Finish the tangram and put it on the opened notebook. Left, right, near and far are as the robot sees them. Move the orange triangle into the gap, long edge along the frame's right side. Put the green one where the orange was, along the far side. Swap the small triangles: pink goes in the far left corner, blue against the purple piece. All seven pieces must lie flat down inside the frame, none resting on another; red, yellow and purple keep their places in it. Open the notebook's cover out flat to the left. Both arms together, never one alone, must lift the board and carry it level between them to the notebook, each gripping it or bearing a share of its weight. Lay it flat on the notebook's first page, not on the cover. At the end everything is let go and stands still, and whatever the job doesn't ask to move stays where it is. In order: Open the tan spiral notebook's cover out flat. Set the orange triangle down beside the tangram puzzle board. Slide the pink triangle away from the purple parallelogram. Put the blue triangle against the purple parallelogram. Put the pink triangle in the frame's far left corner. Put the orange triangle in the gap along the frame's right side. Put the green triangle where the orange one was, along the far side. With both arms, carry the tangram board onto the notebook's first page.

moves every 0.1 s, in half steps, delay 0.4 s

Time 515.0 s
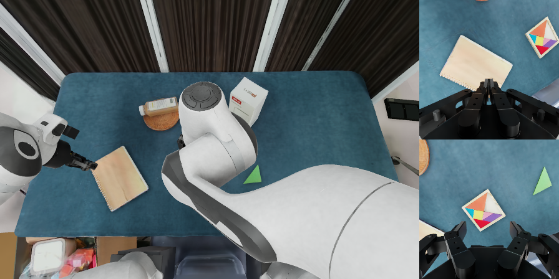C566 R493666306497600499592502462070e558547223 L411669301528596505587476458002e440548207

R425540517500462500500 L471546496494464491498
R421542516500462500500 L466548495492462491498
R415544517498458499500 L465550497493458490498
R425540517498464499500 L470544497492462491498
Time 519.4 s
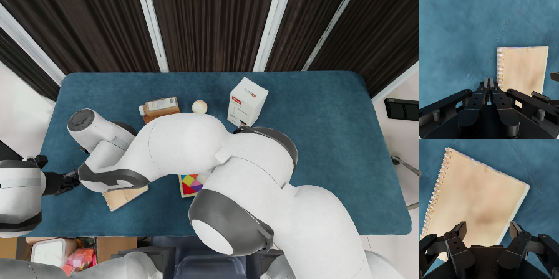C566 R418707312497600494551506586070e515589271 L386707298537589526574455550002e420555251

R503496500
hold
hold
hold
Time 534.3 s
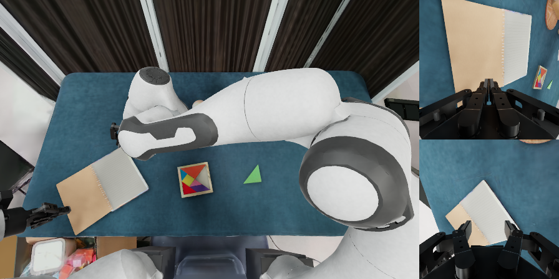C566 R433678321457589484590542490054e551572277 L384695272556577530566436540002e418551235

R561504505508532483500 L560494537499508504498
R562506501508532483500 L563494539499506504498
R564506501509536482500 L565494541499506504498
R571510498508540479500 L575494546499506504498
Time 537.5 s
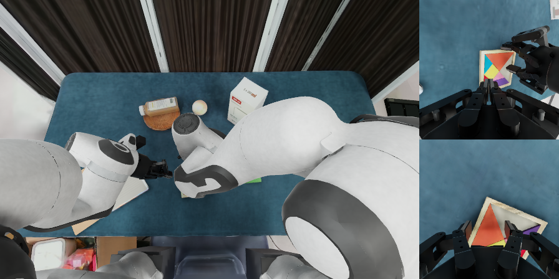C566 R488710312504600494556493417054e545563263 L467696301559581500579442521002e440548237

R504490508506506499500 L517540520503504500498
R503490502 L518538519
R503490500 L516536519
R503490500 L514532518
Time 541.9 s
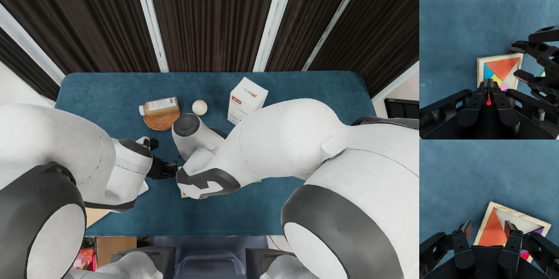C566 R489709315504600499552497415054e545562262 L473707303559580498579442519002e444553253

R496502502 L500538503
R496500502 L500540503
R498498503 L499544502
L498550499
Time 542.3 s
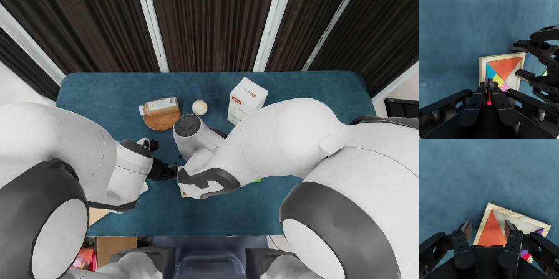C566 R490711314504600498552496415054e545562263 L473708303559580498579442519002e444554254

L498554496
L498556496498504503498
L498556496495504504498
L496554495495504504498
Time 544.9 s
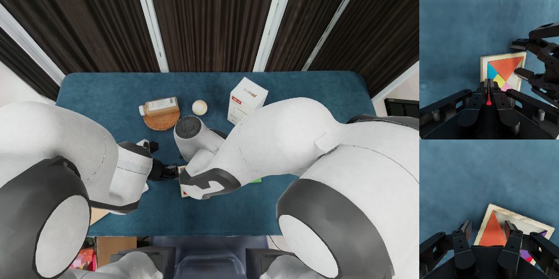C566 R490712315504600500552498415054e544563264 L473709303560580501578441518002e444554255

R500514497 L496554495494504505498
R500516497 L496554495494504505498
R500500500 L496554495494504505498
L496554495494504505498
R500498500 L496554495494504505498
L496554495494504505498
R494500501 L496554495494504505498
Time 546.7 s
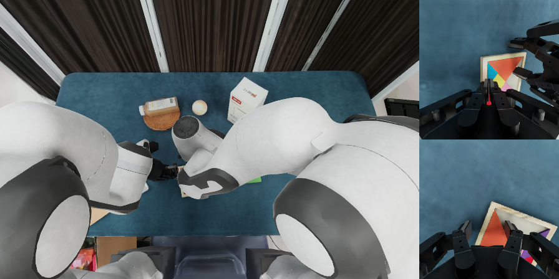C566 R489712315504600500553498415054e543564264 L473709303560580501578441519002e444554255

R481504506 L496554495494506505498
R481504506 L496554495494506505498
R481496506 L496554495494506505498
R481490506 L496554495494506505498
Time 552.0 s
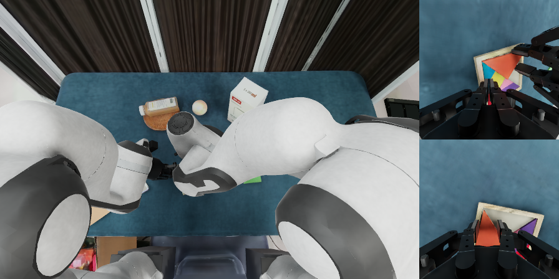C566 R487709317506600500552497415030e544563262 L473709304560580502579441518002e444554255

R510502500 L501554486490506503498
R503506502 L501554486490506503498
R498506503 L501554486490506503498
R494506501 L501554486490506503498
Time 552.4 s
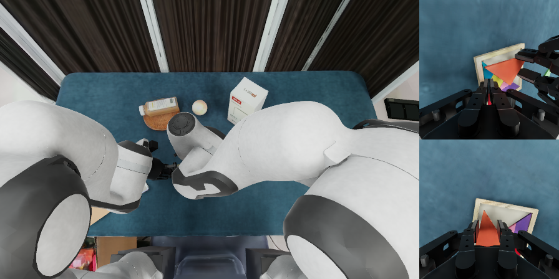C566 R487706315504600501551499414030e545561260 L473709304560580502579441518002e444554255

R494506501 L501554486490506503498
R494506501 L501554486490506503498
R496506502 L501554486490506503498
R496506502 L501554486490506503498
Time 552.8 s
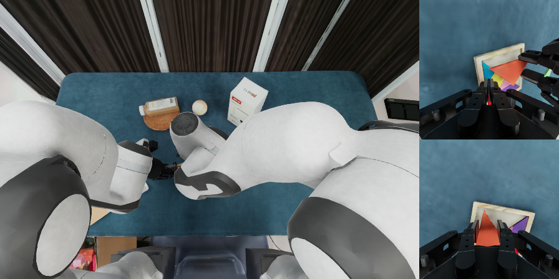C566 R488705314504600500552498415030e545560259 L473709304560580502579441518002e444554255

R496506502 L501554486490506503498
R496506502 L501554486490506503498
R496504502 L501554486490506503498
R495504504 L501554486490506503498
R495502504 L501554486490506503498
R496500505 L501554486490506503498
R498500503 L501554486490506503498
L501554486490506503498
L501554486490506503498
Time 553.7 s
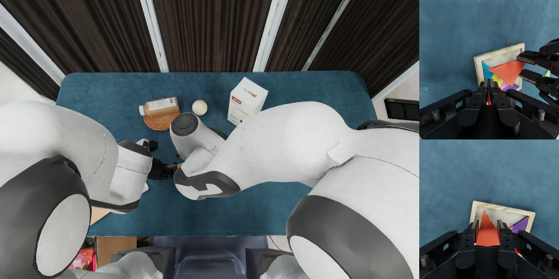C566 R488706314504600500552498415030e545560260 L473709304560580502579441518002e444554255

L501554486490506503498
L501554486490506503498
R504486498 L501554486490506503498
R510474497 L501554486490506503498
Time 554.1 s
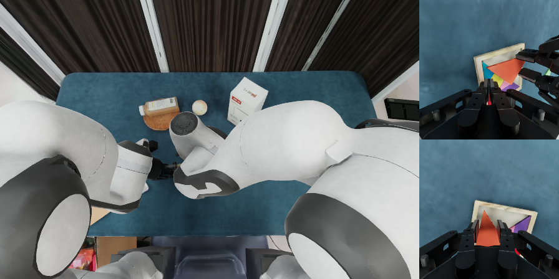C566 R488706315503600500552498415030e545561260 L473709304560580502579441518002e444554255

R524466498500514500490 L501554486490506503498
R543460499503530500490 L501554486490506503498
R557460500506540499490 L502524491490506503498
R570464497507546500490 L500496497490506503498
R564470491506540499490 L500488500490506503498
R563478489507542500490 L501466506493506502498
R563482489509548502490 L500446513
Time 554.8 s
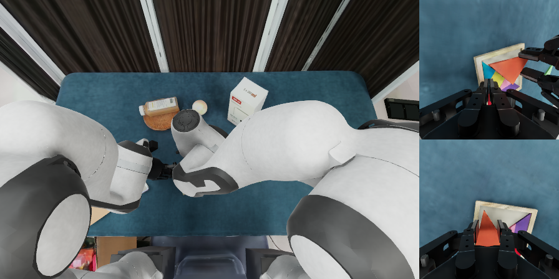C566 R488705316502600499546499411030e546560259 L473709304560580502579441518002e444554255

R566486492510552503490 L480446520499504502498
R570488492510556503490 L456454522499502504498
R572486491510556503490 L434466521498500506498
R570484492509556504490 L424476518497500508498
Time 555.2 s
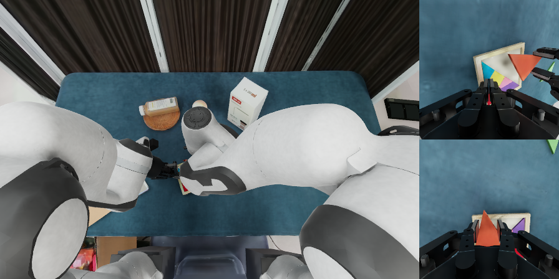C566 R495703317501600500529500404030e548558256 L473707304558581499580443519002e444553253

R569484491509556504490 L420482513497502508540
R567484490509556504490 L422484512497502508540
R567488490509558504490 L421486506497502508540
R567492490509558504490 L420488503497502508539
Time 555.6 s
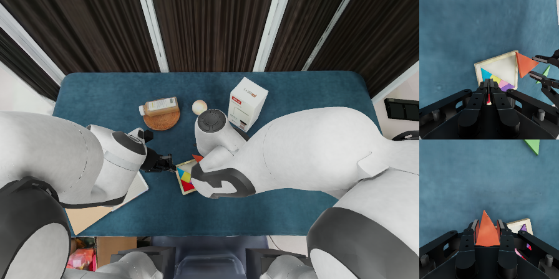C566 R503704318500600503503503400030e550556254 L467701309555583500582446518002e442551247

R563504489509554504490 L424490496497502508527
R556512489508546503490 L433492490497500508515
R547516487507538500490 L445494487495500506500
R530510487506526499490 L464496485
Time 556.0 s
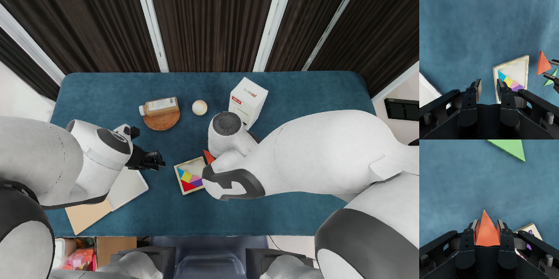C566 R511704319499600506477506403030e551555253 L455699310550586500585450518033e439550245

R515506486504516501490 L469496485
R506502489504508501490 L472498484498504503500
R503502490503506500490 L472498484
R504502491 L472498484498502503500
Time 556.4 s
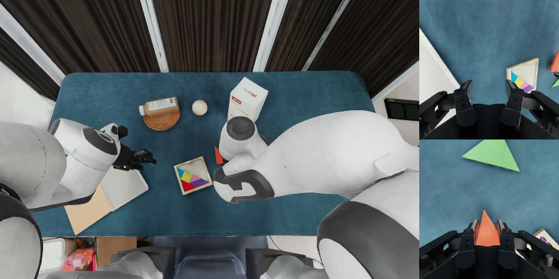C566 R520706319500600509454508411030e552555253 L444698310547588501587454519054e437550243

R504502491 L472498484
R504502491 L472498484496504505500
R503500492 L472498484496504505500
R502498497 L476498485496504505500
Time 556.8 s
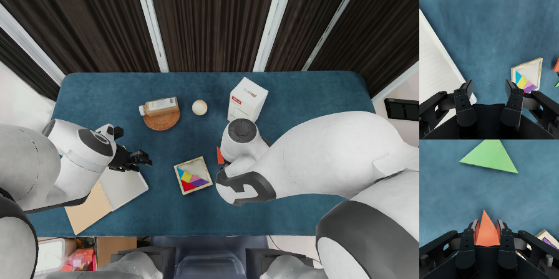C566 R520707318500600510453508412030e552555253 L442698309546589501587455519054e437550242

L482498487
R502496501 L487498490
R500496500 L489500492
R500496500 L489500492
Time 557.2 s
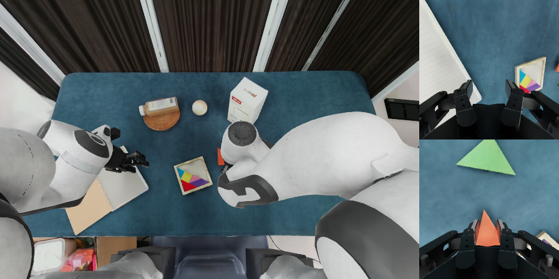C566 R520707317500599510451509413030e552555253 L439698308545589501588456519054e436549241

R500496500 L490500493
R500496500 L495500494
R500496500 L500498497
R500496500
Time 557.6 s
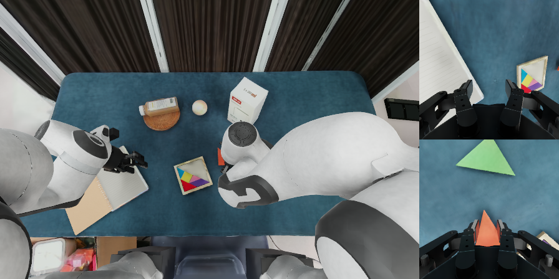C566 R520707317500599510451509413030e552555253 L438698308544590500588457519054e436549241

R500496500
R500496500
R500496500
hold
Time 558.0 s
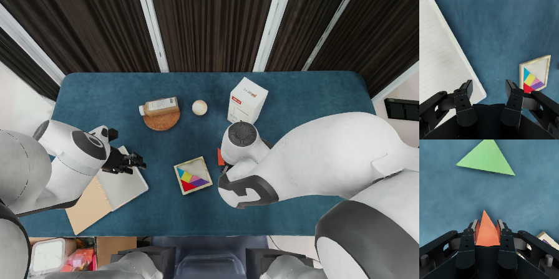C566 R520707317500599510451509413030e552555253 L437698307543590499589458519054e436549241

hold
hold
hold
hold
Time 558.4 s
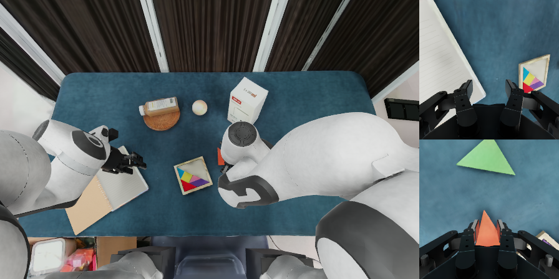C566 R520707317500599510451509413030e552555253 L437698307543590499589458519054e436549241

R504506498
R507510498
R506514499
R504518501
R502520501
R498522503
R496524502
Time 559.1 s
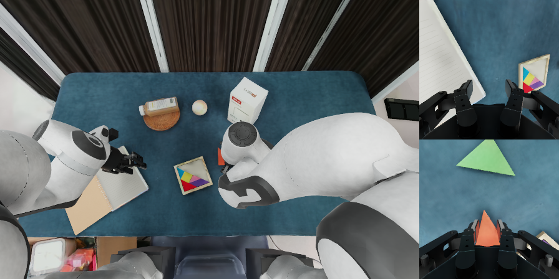C566 R521707317500599510451509413030e552555253 L437698307543590499589458519054e436549241

R495524504
R495526504
R495526506
R495526506
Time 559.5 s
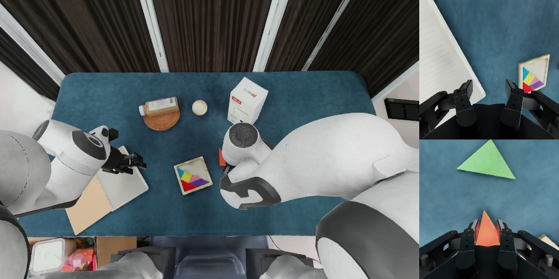C566 R522707317501599510451510413030e552555253 L437698307543590499589458519054e436549241

R495524506
R495522506
R494522508
R494522508
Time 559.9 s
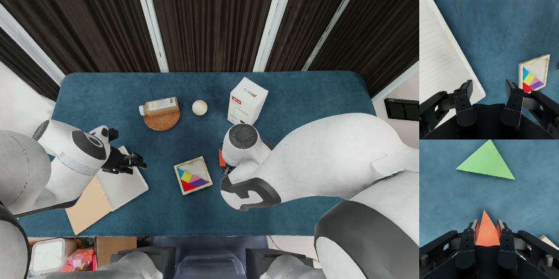C566 R522708316501599511451510413030e552555253 L437698307543590499589458519054e436549241

R495520506
R495516506
R496508509
R496502509
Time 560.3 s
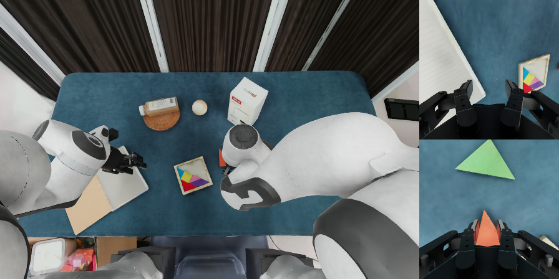C566 R522709316501599511451510413029e552556254 L437698307543590499589458519054e436549241

R498496506
R499496504
R499496504
R499496504500498500514
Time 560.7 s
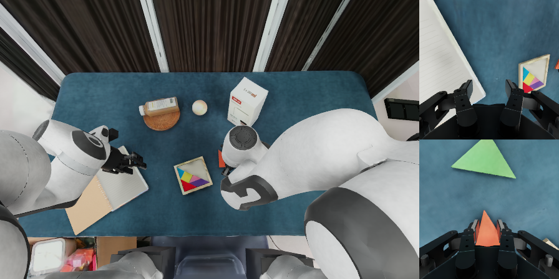C566 R521711316500599510451509413029e551557256 L437698307543590499589458519054e436549241

R499496504500498500513
R499496504500498500513
R499496504
hold
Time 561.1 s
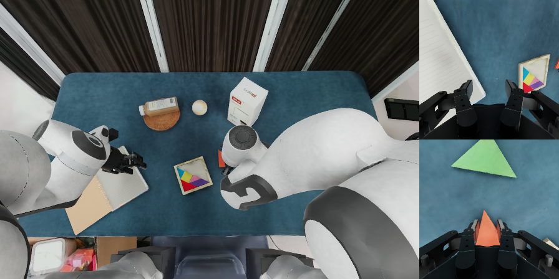C566 R521711317500600510451509413029e551557257 L437698307543590499589458519054e436549241

R502498497
R501498496
R502498494
R504498495
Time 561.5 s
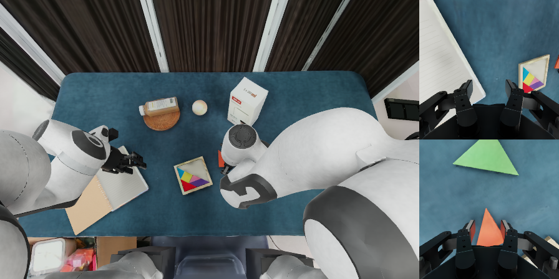C566 R521711318500599511451509413043e551557257 L437698307543590499589458519054e436549241

R504498495
R504498498
R505474494
R506448492
R474444491504498498536
R447446488506496495536
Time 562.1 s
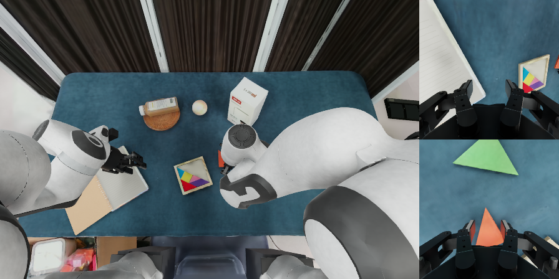C566 R521711317500599510452509413043e551557257 L437698307543590499589457519054e436549241

R423456483509494494534
R406470480509496492522
R403480483509496492510
R413486490509498492500
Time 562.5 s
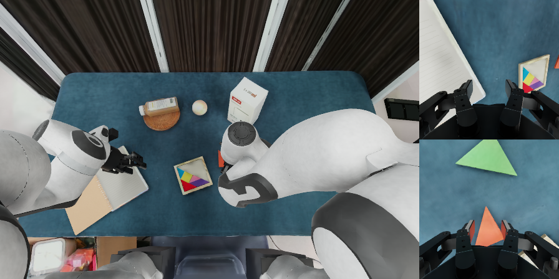C566 R520708317500600510454509412050e552556254 L437698307543590499589457519054e436549241

R434490498509500494500
R449504505508500493500
R461516506506502495500
R465524507506502495500
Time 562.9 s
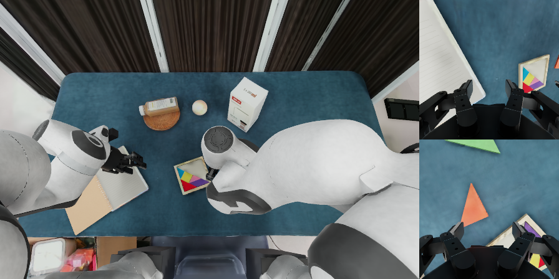C566 R506704314503599513459513410078e548555250 L437698307543590499589457519054e436549241

R468526506505502496500
R471524506
R474520505
R475516507504502498500
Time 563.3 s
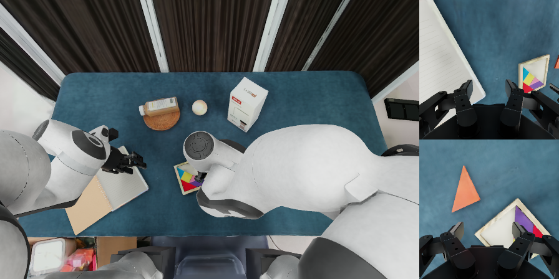C566 R498703313505599516461517409078e545555250 L437698307543590499589457519054e436549241

R478514506505502496500
R478512506505502496500
R481510506505504496500
R485508506504504498500
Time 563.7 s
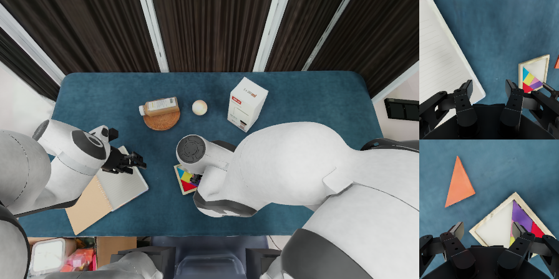C566 R495706312506598517463518409078e542557252 L437698307543590499589457519054e436549241

R491506506504504498500
R495504506506506499500
R495502506506506499500
R495502506504506501500
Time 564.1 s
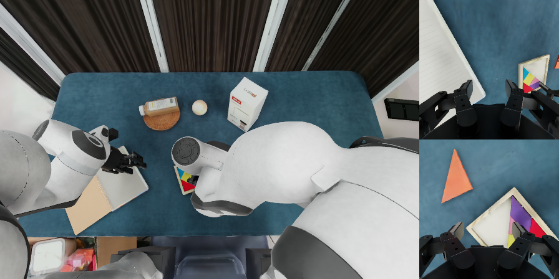C566 R492708312507598517464519409078e540558253 L437698307543590499589457519054e436549241

R492502504
R493502502
R496502502
hold
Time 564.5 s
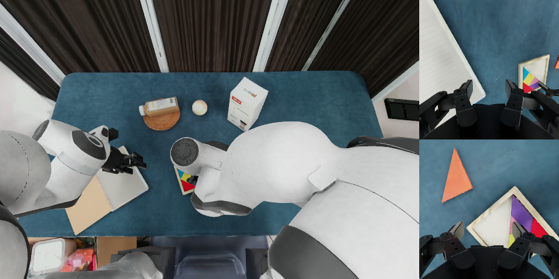C566 R492708313508598518463520409078e540559253 L437698307543590499589457519054e436549241

hold
hold
hold
hold
